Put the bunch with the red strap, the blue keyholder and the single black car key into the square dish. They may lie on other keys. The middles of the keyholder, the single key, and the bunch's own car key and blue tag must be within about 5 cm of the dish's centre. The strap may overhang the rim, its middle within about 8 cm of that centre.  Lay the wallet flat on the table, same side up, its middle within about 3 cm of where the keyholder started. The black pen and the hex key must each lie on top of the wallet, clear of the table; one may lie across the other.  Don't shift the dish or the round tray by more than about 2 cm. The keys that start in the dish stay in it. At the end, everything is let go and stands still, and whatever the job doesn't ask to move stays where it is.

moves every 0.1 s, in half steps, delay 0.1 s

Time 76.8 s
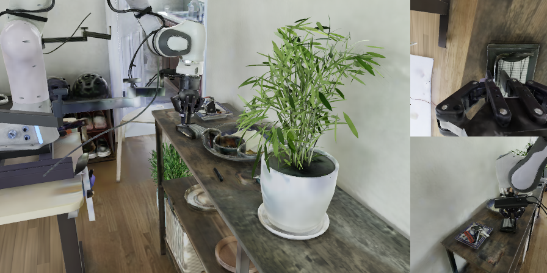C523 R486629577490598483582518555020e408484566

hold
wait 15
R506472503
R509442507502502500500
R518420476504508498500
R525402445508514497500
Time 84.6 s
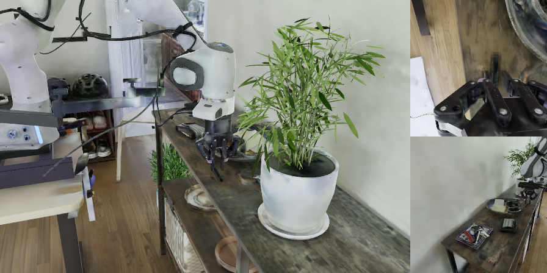C523 R513634498500600500596500526025e426499538

R506518497
R508518497
R508520497
R508522497
R508520497
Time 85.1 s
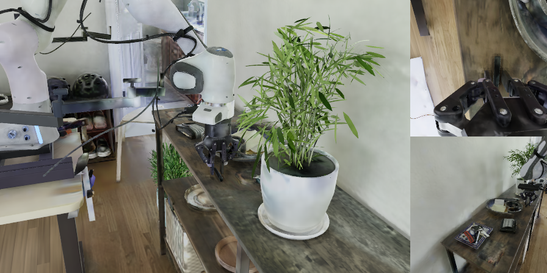C523 R513637498500600500596500526025e427501537

R508516497
R508510497
R508506497
R508504497
R508504497500498500475
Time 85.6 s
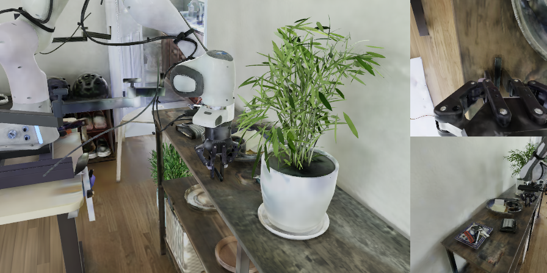C523 R513639498500600500596500526025e428502537

R506504497500498500475
R504504498500500500478
R500504500500500502488
R498504500500500502491
R498504500500500502491
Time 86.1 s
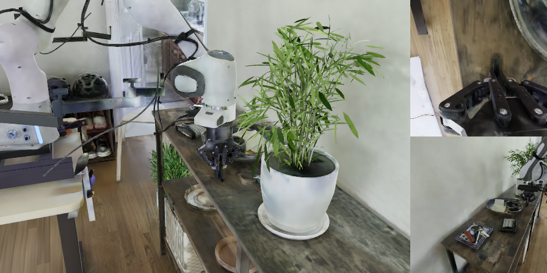C523 R515638498500600500596500527009e428502537

R496504500502500502491
R496504500
R496504500
R496504500
R496504500
R496504500
R496504500
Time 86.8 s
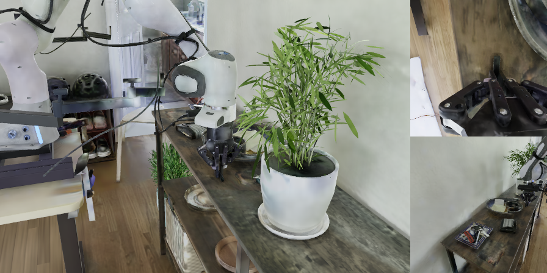C523 R515638498500600500596500527009e428502537

R496504500
R496504500
R496504500
R496504500
R496504500
R496504500
R496504500
R496504500
R496504500
R496504500
R496504500
R496478500500496502491
R496452500498494502491
R496420500498478502491
R498386500498464502491
R495368507498452504491
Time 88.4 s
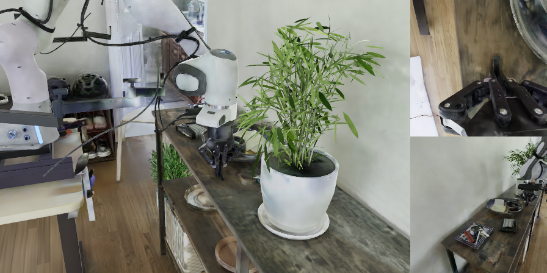C523 R515635498498600502594501535009e426501537

R491364515496448504491
R485384536496446504491
R481408552496446504491
R475436573496448504491
R468456583494448505491
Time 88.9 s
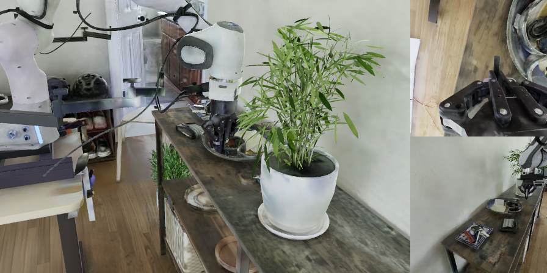C523 R516619506494600503577503564009e421494538

R468466567494460503491
R466468569494460503491
R465468572494458503491
R467466557494466501491
R468464565494464501491
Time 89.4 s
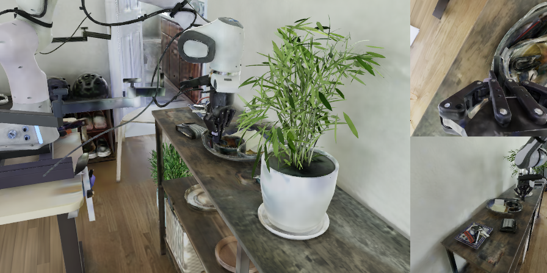C523 R513620521491600502558503581009e419491542

R467464571492460501491
R469464559492464501491
R468466565492462501491
R468466569494458501491
R469466557494464499491
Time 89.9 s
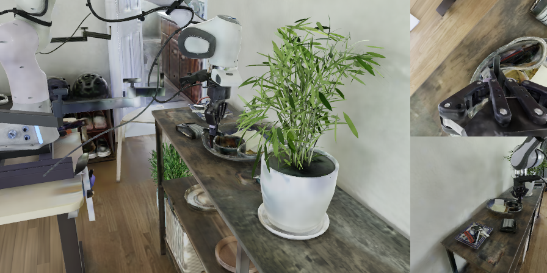C523 R510620535488599501538504593009e417489546

R470466563494462499491
R468466567492460501491
R473466555492464499491
R472468561492462499491
R472468565494458499491
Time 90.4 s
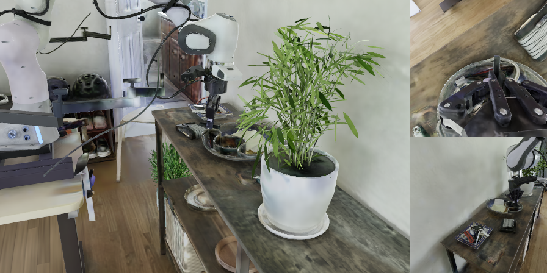C523 R508620550487599499516504599009e416488549

R473468553494464499491
R473468559492462499491
R472468563492460499491
R475468553492464499491
R475468559494462499491
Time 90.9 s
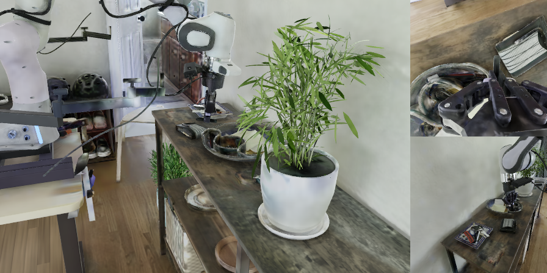C523 R505620565485599496492503600009e416488553

R476468563494458499491
R478468548494464497491
R478480548492460497491
R478492546492456499491
R479510534492452499491
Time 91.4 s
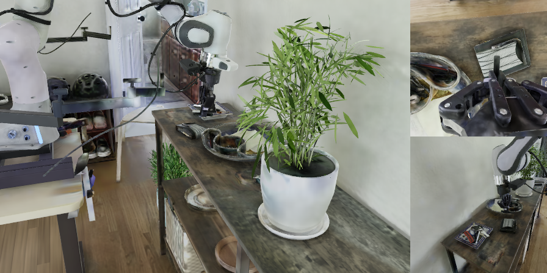C523 R501620578484599494468501595010e416488556

R482524522494454499491
R489530509494460497491
R498528496495470494491
R503522492495478492491
R505514491495484492491
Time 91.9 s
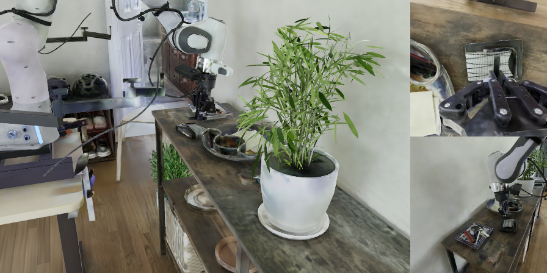C523 R497628582482598490449499586010e418490558

R507506491495488490491
R509502491495490490491
R509500491495492488491
R509500489495494488491
R509502489495496488491
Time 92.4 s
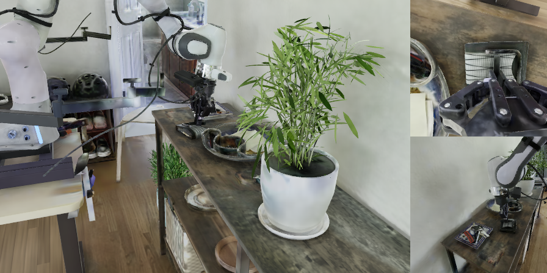C523 R497632582482598490445499584010e420492558

R509496489495496490491
R509492489495496490491
R509488489495496490491
R509488489495496490491
R509488489495496490514
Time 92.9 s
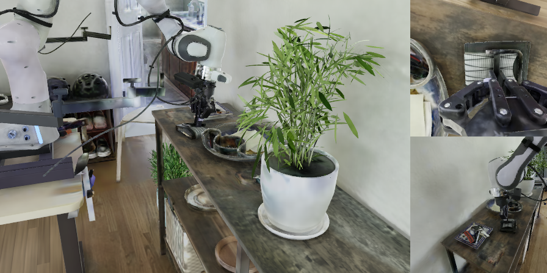C523 R497633582482598490445499584010e420493558

R509488489495496490513
R507490489495498490513
R503490490495500492505
R497490492496502496500
R496490496
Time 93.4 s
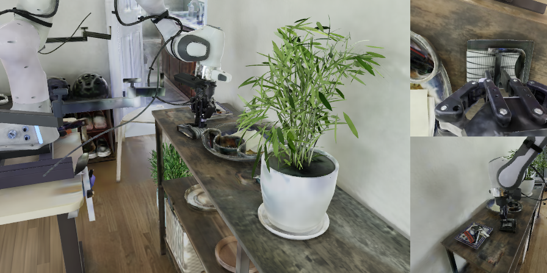C523 R498633580486598488443502582023e420492558

R496490500
R498492504
R498494504
hold
hold
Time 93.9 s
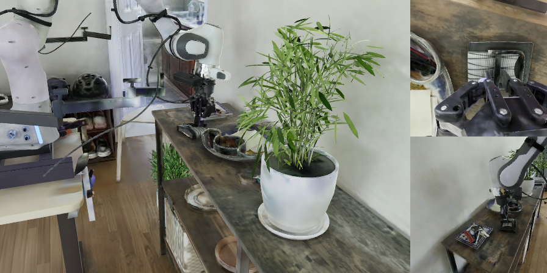C523 R498631580487598487444504583023e418491559

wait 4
R502478504
R505456506
R501420506500500500525
R497392506502500500525
R490378505502500500540
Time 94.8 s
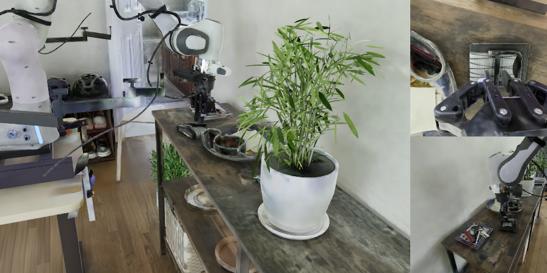C523 R498624579487598485444505583034e415488558

R480376506504500502540
R476398506506500501540
R474422506506498503537
R478456506508496503528
R485482507508496503519
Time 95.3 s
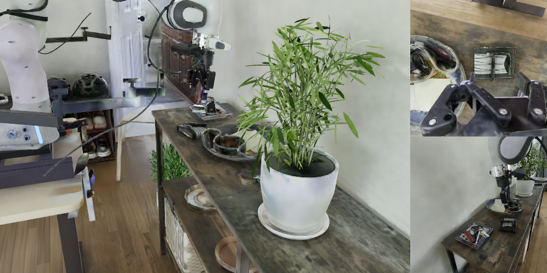C523 R497604579488598484445507583079e405481558

R489498509508496503509
R491504509509498505500
R493502511508498503500
R497500510508498503500
R499500508506498503500
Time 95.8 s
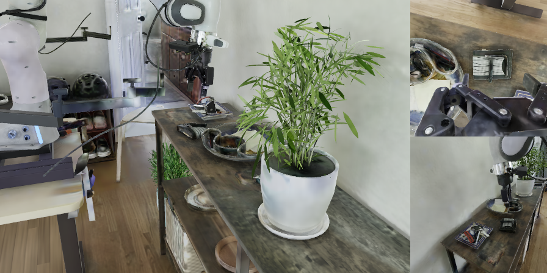C523 R495604579487598485445505583089e404480557

R500500504
hold
hold
hold
hold
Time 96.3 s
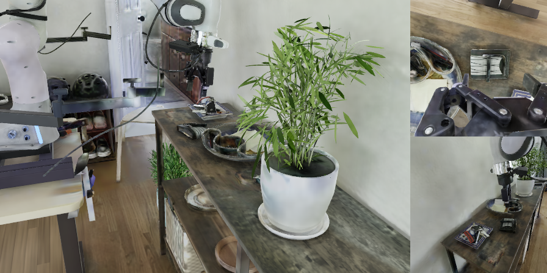C523 R495604580487598487444503583089e404479557

hold
hold
hold
hold
hold
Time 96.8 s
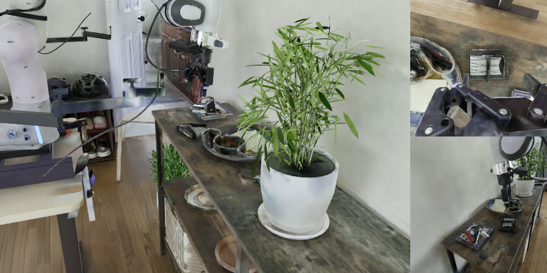C523 R495604580487598487444503583089e404479557

hold
hold
hold
hold
hold
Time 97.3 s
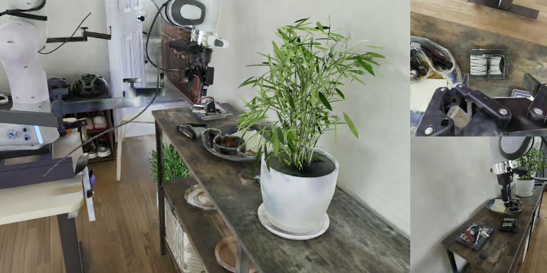C523 R495604580487598487444503583089e404479557

done
